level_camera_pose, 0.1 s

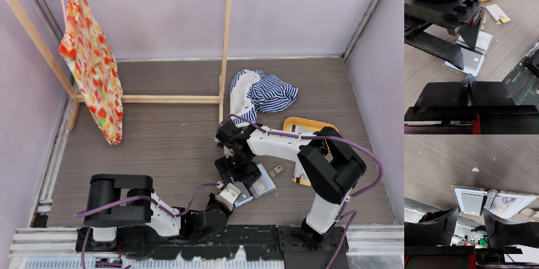R 94 933 335, -14 99 -9, 89 16 42, 65. L 67 941 284, 62 42 66, 74 -5 -67, 0. Camera 960, -2 87 50, 100 3 0
R524733334486599491589516542065 L517735321562542566574495433000

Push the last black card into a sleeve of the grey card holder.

R524732335485598492589517543065 L515738320561546564573499432000
